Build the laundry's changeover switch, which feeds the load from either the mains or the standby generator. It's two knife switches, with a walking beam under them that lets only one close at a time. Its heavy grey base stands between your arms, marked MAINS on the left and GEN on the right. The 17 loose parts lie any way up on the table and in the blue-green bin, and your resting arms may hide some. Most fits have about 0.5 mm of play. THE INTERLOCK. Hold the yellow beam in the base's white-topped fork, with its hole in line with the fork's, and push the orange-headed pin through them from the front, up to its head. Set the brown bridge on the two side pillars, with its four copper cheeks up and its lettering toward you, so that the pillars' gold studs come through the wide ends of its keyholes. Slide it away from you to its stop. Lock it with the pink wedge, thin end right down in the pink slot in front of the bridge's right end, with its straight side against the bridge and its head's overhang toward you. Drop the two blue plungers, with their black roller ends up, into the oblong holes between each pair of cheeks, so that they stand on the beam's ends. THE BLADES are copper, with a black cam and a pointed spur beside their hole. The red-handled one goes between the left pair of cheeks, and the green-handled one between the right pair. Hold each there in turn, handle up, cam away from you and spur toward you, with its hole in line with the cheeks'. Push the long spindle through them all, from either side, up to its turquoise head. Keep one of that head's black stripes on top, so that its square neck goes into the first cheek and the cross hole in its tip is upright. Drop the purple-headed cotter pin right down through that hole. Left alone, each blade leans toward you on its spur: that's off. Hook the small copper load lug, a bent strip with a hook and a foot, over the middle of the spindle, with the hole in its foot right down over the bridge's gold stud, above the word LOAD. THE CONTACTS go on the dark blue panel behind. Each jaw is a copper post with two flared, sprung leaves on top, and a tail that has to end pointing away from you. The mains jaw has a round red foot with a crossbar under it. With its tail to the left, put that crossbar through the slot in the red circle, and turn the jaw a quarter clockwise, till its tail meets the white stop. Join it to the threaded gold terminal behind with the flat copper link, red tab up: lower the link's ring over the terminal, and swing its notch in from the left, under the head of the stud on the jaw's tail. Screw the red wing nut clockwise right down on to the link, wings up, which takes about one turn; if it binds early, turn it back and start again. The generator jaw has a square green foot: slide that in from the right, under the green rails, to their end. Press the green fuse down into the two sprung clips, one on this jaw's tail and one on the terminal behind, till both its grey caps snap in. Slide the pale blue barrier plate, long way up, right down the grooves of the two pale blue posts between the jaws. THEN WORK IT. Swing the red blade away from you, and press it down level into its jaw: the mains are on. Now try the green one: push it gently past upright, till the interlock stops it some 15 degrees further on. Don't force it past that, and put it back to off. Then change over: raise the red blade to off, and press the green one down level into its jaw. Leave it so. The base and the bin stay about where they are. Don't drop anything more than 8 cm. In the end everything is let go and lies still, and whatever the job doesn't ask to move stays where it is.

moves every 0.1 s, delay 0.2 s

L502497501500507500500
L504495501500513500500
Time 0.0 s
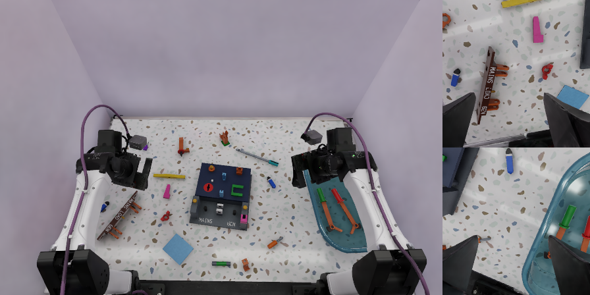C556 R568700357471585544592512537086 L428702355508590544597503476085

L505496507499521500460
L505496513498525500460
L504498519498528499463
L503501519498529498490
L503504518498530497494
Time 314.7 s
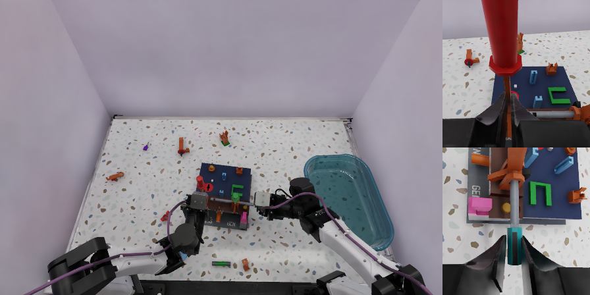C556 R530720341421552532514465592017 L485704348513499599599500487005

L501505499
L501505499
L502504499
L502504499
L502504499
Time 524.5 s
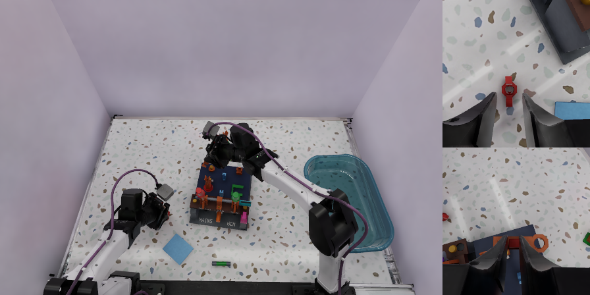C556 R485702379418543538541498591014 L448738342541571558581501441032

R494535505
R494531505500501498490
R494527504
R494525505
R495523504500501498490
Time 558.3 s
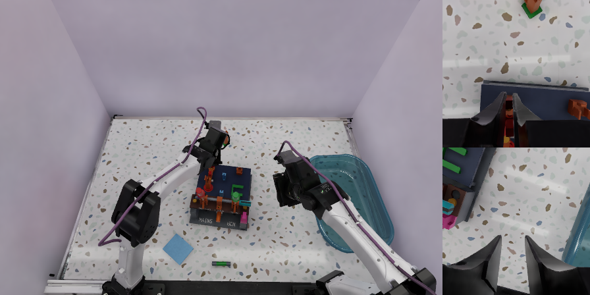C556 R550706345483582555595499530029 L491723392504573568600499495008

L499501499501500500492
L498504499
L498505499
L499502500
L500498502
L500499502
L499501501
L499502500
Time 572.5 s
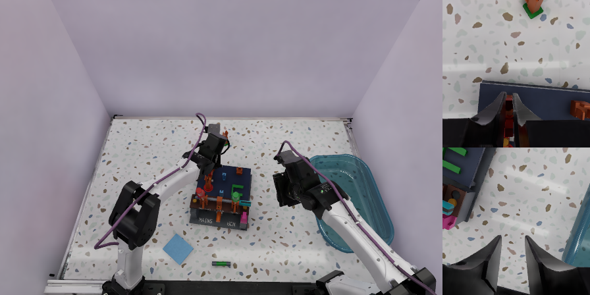C556 R550706345483582555595499530029 L491725392503570572600498497009

L499506498
L499506498
L500506498
L500506498
L500505498
L498502497
L497498497
L497499497
L498500497
L498500496
L498501496
L498501497
L498501497
L498502496
L498502496
L498503496
L499503496
L499504497
L500504497
L499504498
L499505498
L499505498
L498506498
L499506498
L499506497
L499506498
L499506498
L499506498
L499506498
L499506498
L499506498
L499506498
L499506498
L499506498
L499506498
L502505498499505500492
L505505498498510500492
L506504498498515500492
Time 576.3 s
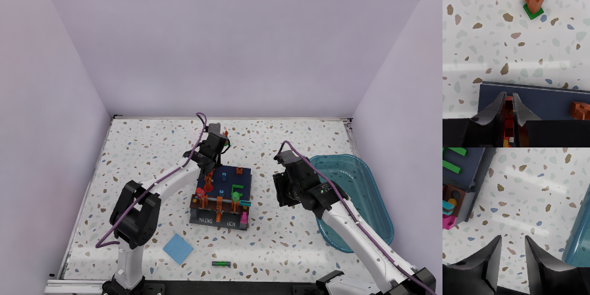C556 R550706345483582555595499530029 L491725392503570572600499497009

L507504498498518499492
L507504497499519499492
L507504496499520499492
L507503496500521499492
L507504496499522499492
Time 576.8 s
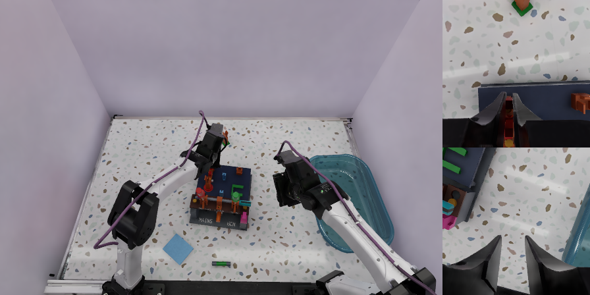C556 R550706345483582555595499530029 L492725392515571569598499480009

L507504495500522499492
L508502494499522500492
L507502493500522500492
L507502493500522500492
L506502493500522500492
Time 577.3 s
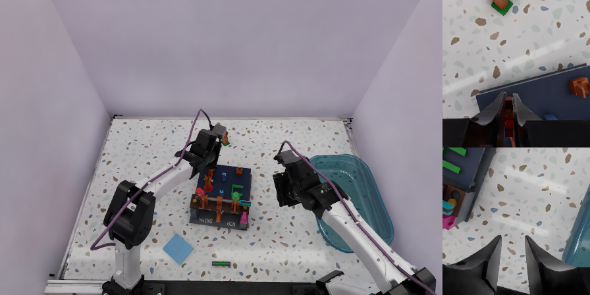C556 R550706345483582555595499530029 L494725391530571564591499459009

L506502493500521500492
L505502492500521500492
L505502492500521500492
L505502492499522500492
L505502492499522501492
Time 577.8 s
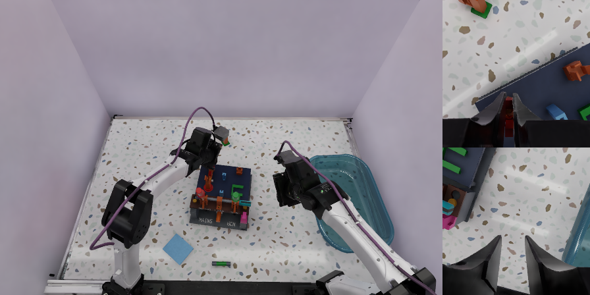C556 R550706345483582555595499530029 L495725390544570556580498439009

L505502490498523501492
L505502488498523501492
L505501487498526501492
L504500486498528501492
L503500485497530502492
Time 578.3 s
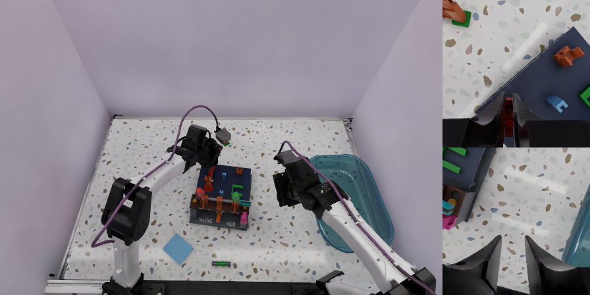C556 R550706345483582555595499530029 L496726389557569544563499422009

L502500484497531501492
L501498483497532501492
L499497481498532501492
L498497481498532501492
L497496480498532501492
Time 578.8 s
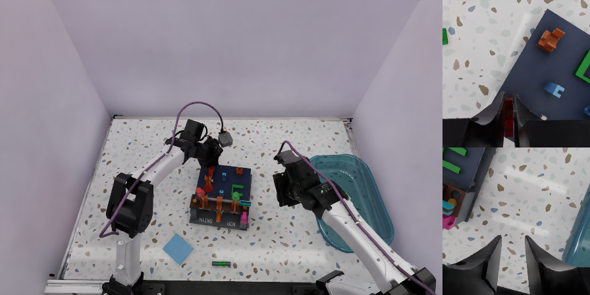C556 R550706345483582555595499530029 L497726387568570522533499405009

L495495480497532501492
L494494479497531502492
L494495484499530501492
L494496488500528501492
L494498492500522500492
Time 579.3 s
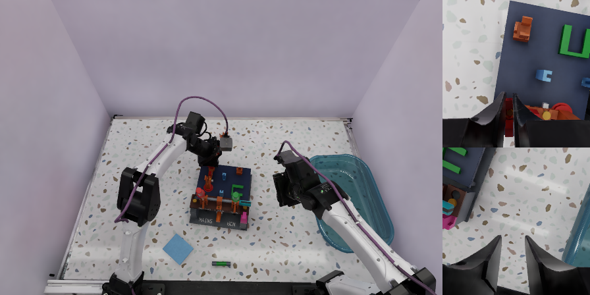C556 R550706345483582555595499530029 L498726385570571497497498400009

L494500495501516500492
L495501497502510500492
L495501498502506501492
L496501499501504501492
L496501500
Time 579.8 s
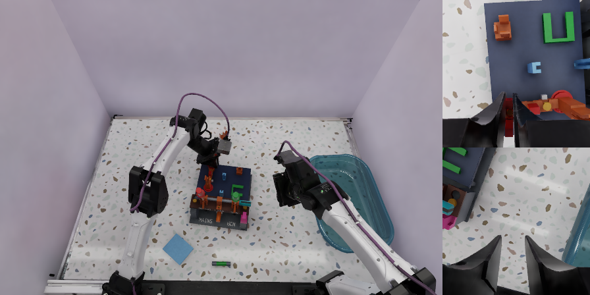C556 R550706345483582555595499530029 L497726383569570483478498402009

L496501501
L496501501
L496501501
L496501501
L496501501
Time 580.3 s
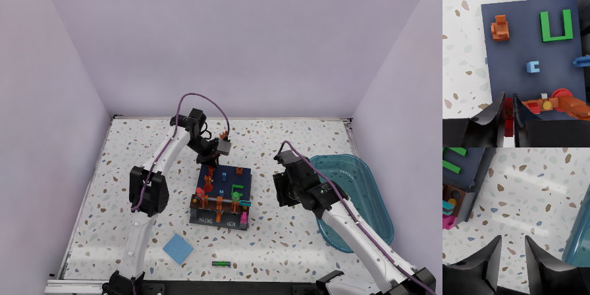C556 R550706345483582555595499530029 L497726383569570482476498403009

L496501501
L497499501
L498496501
L499494501
L499492500
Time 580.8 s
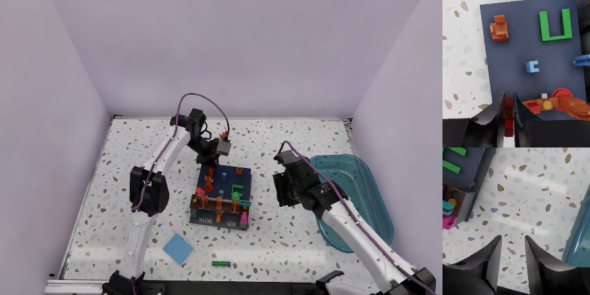C556 R550706345483582555595499530029 L497726383569570481475498403009

L500490500500499500492
L501487500
L501487500
L500488500
L500487501502494499492
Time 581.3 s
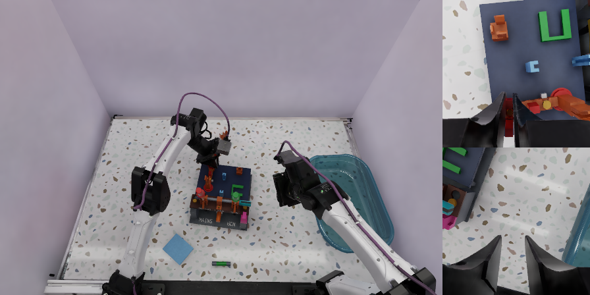C556 R550706345483582555595499530029 L497726383569570480475497403009

L500487502502488499492
L499488503502483500492
L499488504501479501492
L498487505499477501492
L498487504499475501492
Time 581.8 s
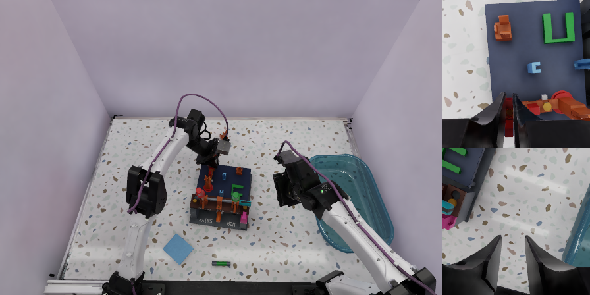C556 R550706345483582555595499530029 L497726384571569488484499401009

L498487504498475501492
L497487504499474502492
L496487504498474502492
L496487503499474502492
L495487503499474502492
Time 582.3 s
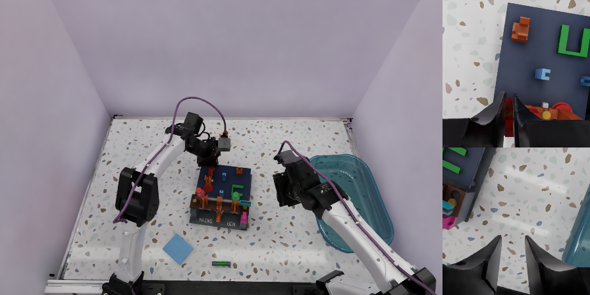C556 R550706345483582555595499530029 L497726385573568504507499400009

L495487502499474502492
L494486502498474501492
L494486502498474501492
L493486501499473501492
L493486501499473501492
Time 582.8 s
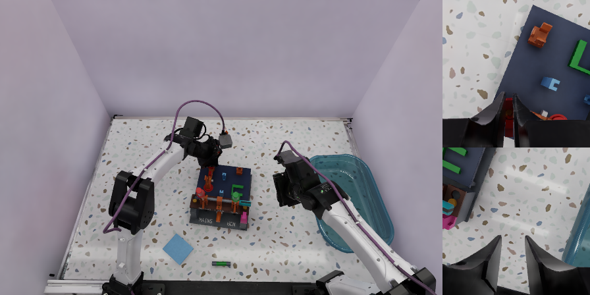C556 R550706345483582555595499530029 L497726387569569521531498405009

L493485501499473501492
L493485500499474500492
L492485499499474500492
L492486498499474500492
L492485498499474500492
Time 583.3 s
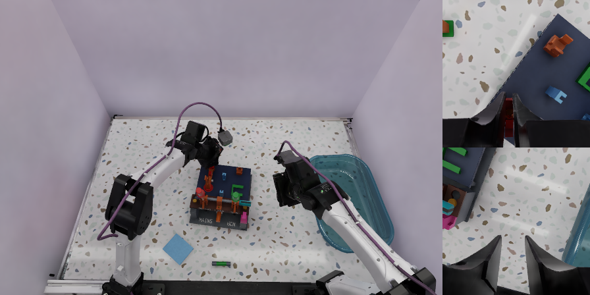C556 R550706345483582555595499530029 L496726389560571537554498416009

L492485498499474500492
L492485497500474499492
L492485497500474499492
L492485497500475499492
L492485497500475499492
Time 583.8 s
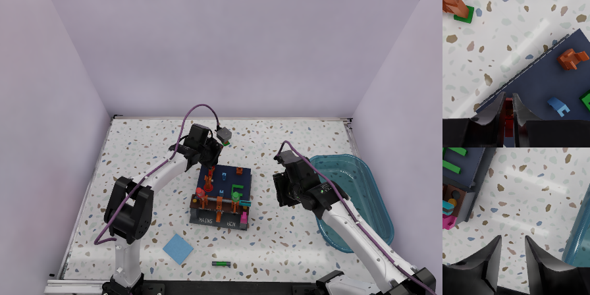C556 R550706345483582555595499530029 L495726391548572550573498432009

L493485496501475499492
L493484496501475499492
L493484496501475499492
L494484496501476498492
L494484496501476498492
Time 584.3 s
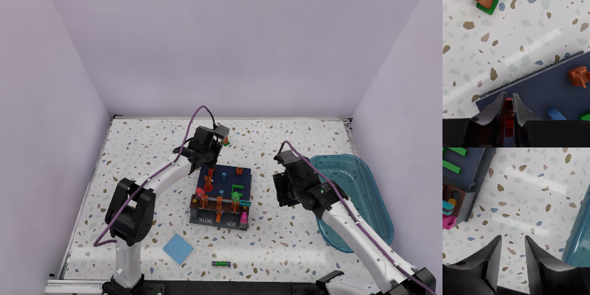C556 R550706345483582555595499530029 L494726392533573560588499453009

L495484496501476498492
L495484497501476499492
L496483498501476499492
L495483499502476500492
L495483499502476500492
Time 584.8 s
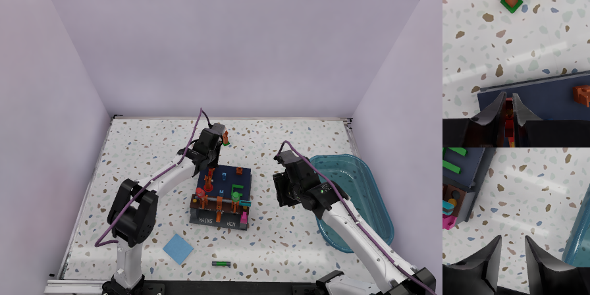C556 R550706345483582555595499530029 L492726393517573566597499477009

L497483498503482499492
L498483498503488499492
L500483498503493498492
L501483497503495499492
L502483497503497499492
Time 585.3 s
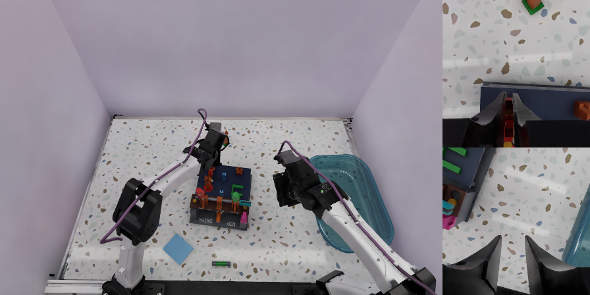C556 R550706345483582555595499530029 L491726393504574567600500494009

L502483497503497499492
L501484498503498499492
L502484498
L502485499
L502486500
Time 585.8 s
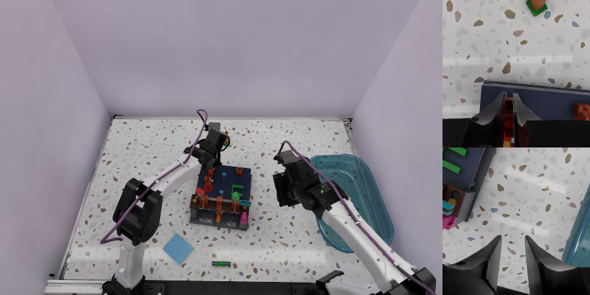C556 R550706345483582555595499530029 L490726392501574568600500498009

L503488501502501498492
L507488506504501496492
L509489509505501495492
L509489509506501495492
L509490509505501495492
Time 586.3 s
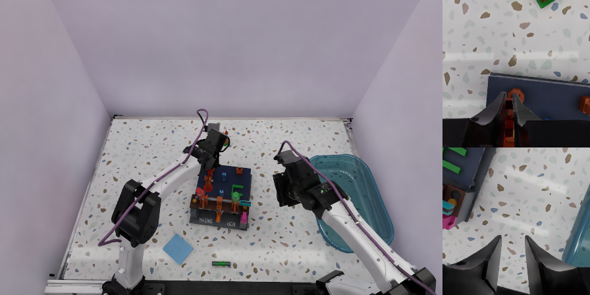C556 R550706345483582555595499530029 L488725390498575566600504498009

L508492508504501496492
L506496505503501497492
L504499503
L503501501
L501502499
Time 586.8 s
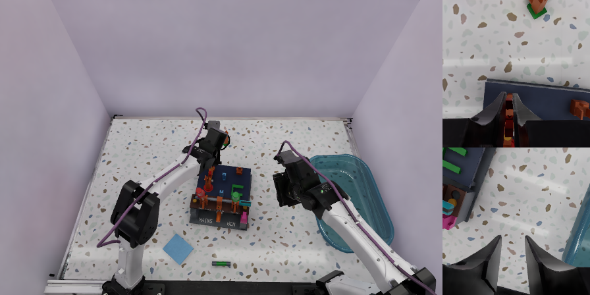C556 R550706345483582555595499530029 L490722392502572570600500498009

L500503498
L499504497
L498504498
L498503498
L498504498
L498505498
L498507498500501502492
L498509497
L497510497
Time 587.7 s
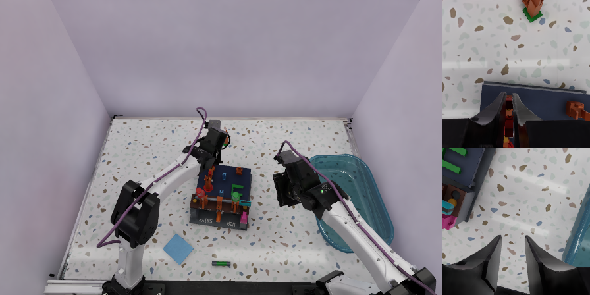C556 R550706345483582555595499530029 L491722393503571570600499497009

L498505499
hold
hold
hold
hold
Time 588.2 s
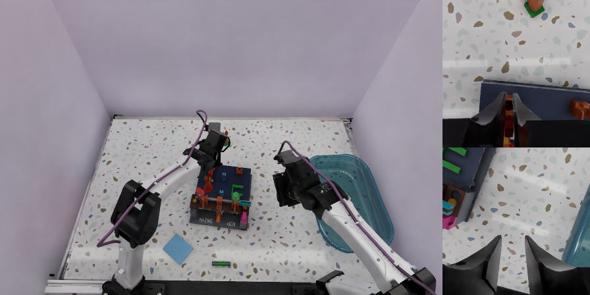C556 R550706345483582555595499530029 L491724392503572570600499497009

hold
hold
hold
hold
hold
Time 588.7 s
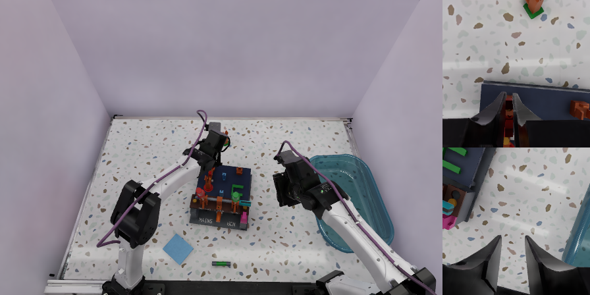C556 R550706345483582555595499530029 L491724392503571570600500496009

L499502500501500501492
L498503500
L499504501
L499502501
L500502502
L500503501
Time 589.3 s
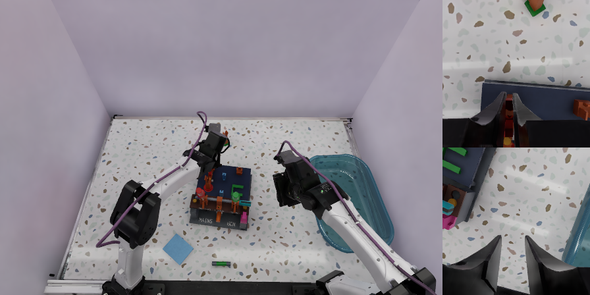C556 R550706345483582555595499530029 L490725392503571570600500496009

L500503501
L499504501
L499504501
L499505501
L499505500
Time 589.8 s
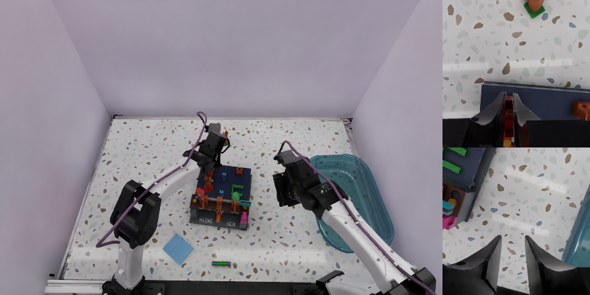C556 R550706345483582555595499530029 L491725392503570571600500496009

L499505499
L499505499
L500505499
L500506499
L500506500
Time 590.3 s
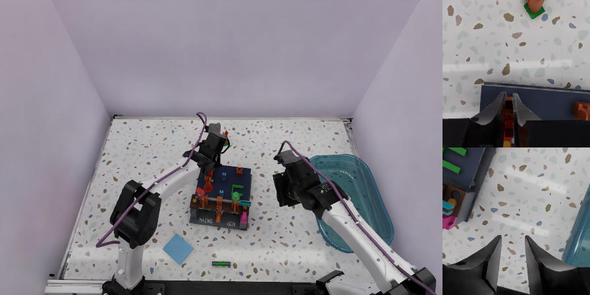C556 R550706345483582555595499530029 L491725392503570571600500496009

L500507500
L500507501
L499507501
L498508501
L499508500
L499508500
L499508499
L500508499
L500508499
L500508499
L500508499
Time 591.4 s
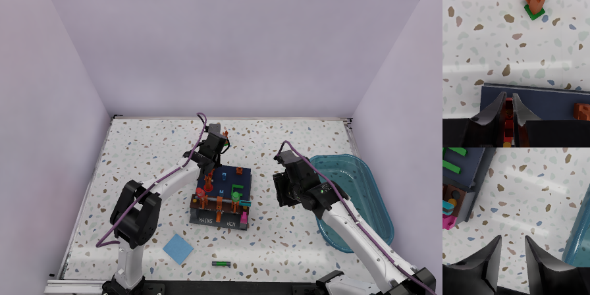C556 R550706345483582555595499530029 L490726392503569572600500496009

L500508499
L500507499
L499508499
L500507499
L500507499
L500507499
L500507499
L500506499
L499506499
L499503499
L499503499
L503504499499505500492
L507504499500510500492
L508505498499515500492
L509505498500518499492
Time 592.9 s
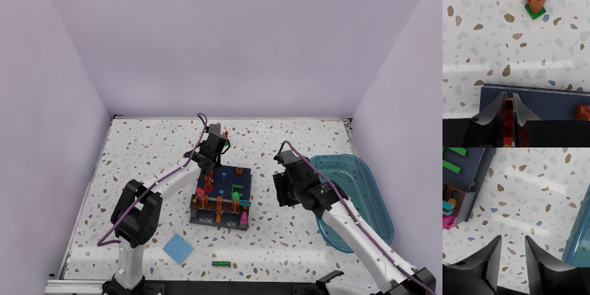C556 R550706345483582555595499530029 L491727393503570572600501495009

L509505497499520498492
L510505496499521497492
L510505495499523497492
L510505495499523498492
L510505494499523498492
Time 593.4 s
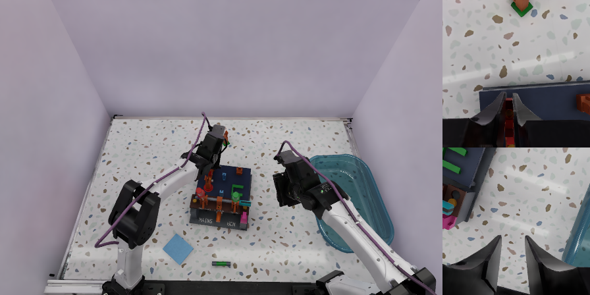C556 R550706345483582555595499530029 L492727392515569570597503476009

L510505494499523498492
L509505493499523498492
L509505493499524498492
L509505492499524498492
L509505492499524498492
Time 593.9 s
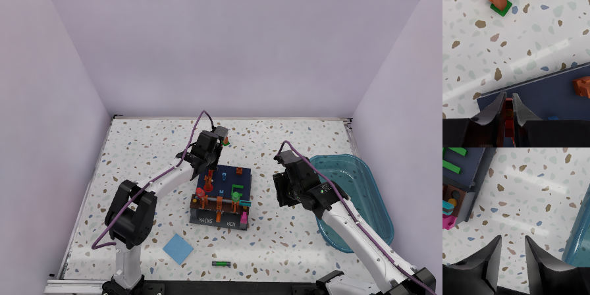C556 R550706345483582555595499530029 L494727392530570565589503455009

L508505491499523498492
L508505491499523498492
L507505491499523499492
L507504490498523499492
L507504489498524499492
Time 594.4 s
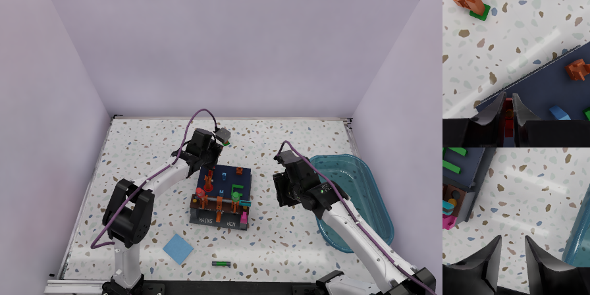C556 R550706345483582555595499530029 L495727391545569556577502436009

L507505487497525499492
L507504486497528499492
L507503485497531500492
L506502484497533500492
L505502483497533500492
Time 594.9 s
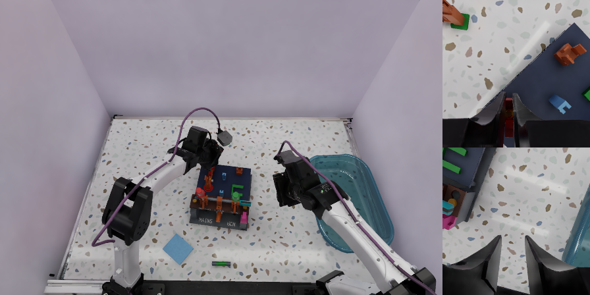C556 R550706345483582555595499530029 L496727389558569543558502419009

L504502482497534499492
L503501481497534499492
L501501480497534499492
L500500480497533499492
L498499479497533499492
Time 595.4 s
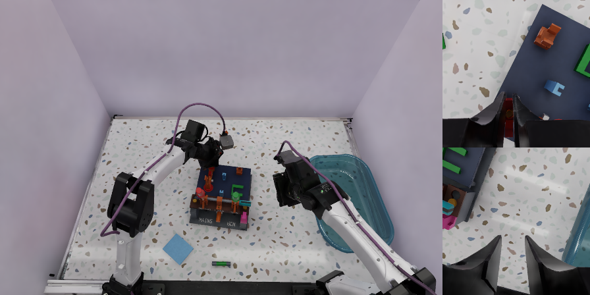C556 R550706345483582555595499530029 L497727387568571520526502403009

L497498478497533499492
L497498483498532499492
L497498487499530498492
L498501491499524498492
L498503494500518497492
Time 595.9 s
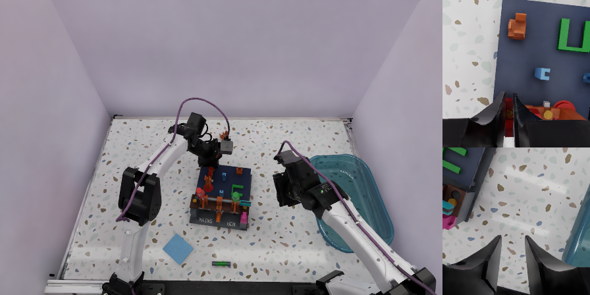C556 R550706345483582555595499530029 L498727384569572494491500400009

L498503495501512497492
L498503497501507497492
L499503498500504498492
L499503498499503498492
L499503498499502498492
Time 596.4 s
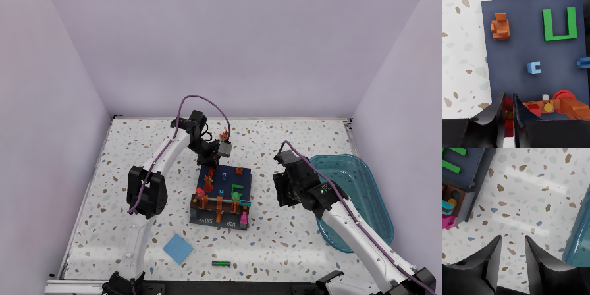C556 R550706345483582555595499530029 L497727383568571485477501403009

L499503499
L499503499
L499503499
L499503499
L499503499
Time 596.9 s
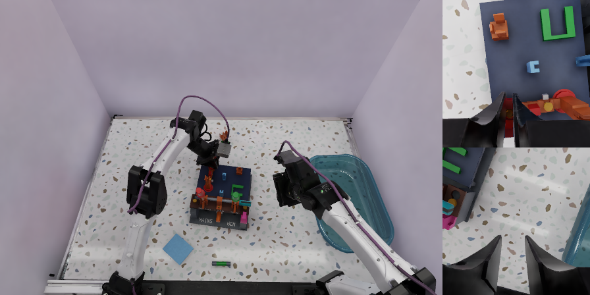C556 R550706345483582555595499530029 L497727383570570484476502403009

L499503499
L499503499499500501516
L499503499499500501516
L499503499499500501514
L499496500
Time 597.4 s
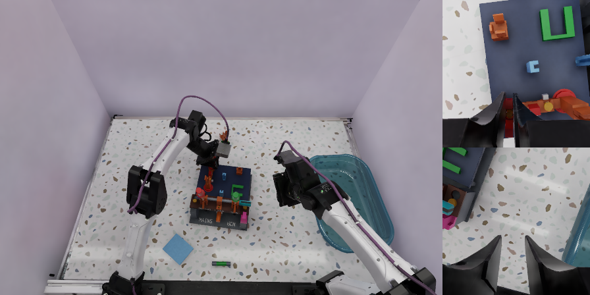C556 R550706345483582555595499530029 L497729383569570483475500403022

L500488500
L500487500
L500487500
L501484500
L501481501
L501478501
L501477501
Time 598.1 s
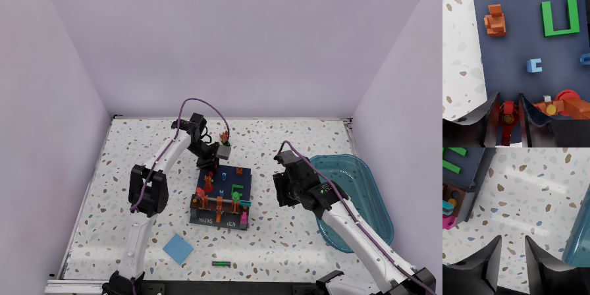C556 R550706345483582555595499530029 L497731383569570481475499403023

L501478499
L500479498
L500475498
L499471500503499499500
L497469505504493503534
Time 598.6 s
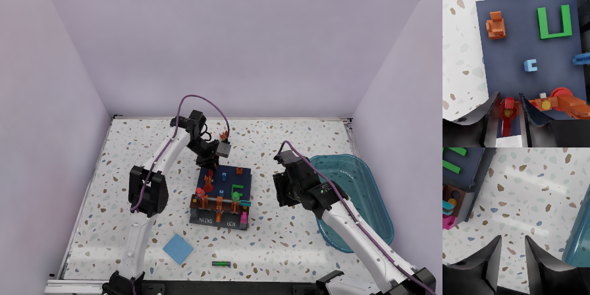C556 R550706345483582555595499530029 L497726382568571481475499403023

L494472508503488507534
L494468509503481510525
L496463510503477511500
L496467507501474511500
L499473507500473510500
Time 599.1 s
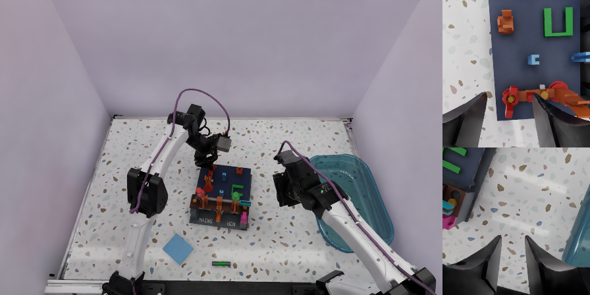C556 R550706345483582555595499530029 L494719385564577491487498401057

L499483506499472509500
L498490507498471509500
L498493507498470508500
L499495506498470508500
L500497505498470507500
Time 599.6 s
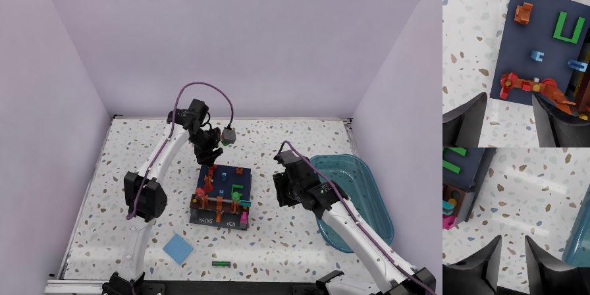C556 R550706345483582555595499530029 L492715385552585505517495402057

L500496506499470506500
L500496506500470505500
L500495507501469504500
L501494507503469504500
L502493508504469503500
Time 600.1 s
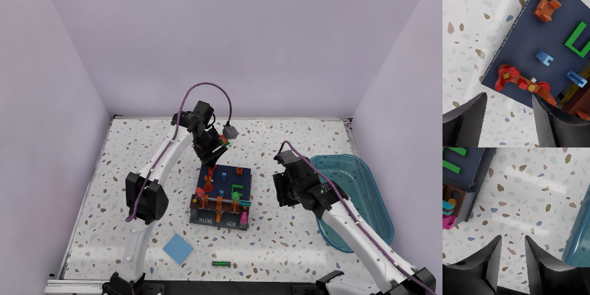C556 R550706345483582555595499530029 L490717384539591513548492413057

L503493509505469502500
L503493510506468502500
L503493510506468501500
L503493511507468500500
L503494511508468499500
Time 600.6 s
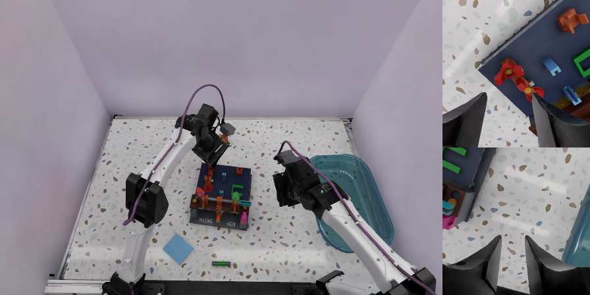C556 R550706345483582555595499530029 L489719384525594523574496433057

L503495511509468499500
L506496512510468498500
L508497514510468497500
L508495514510476497500
L507496512508483497500
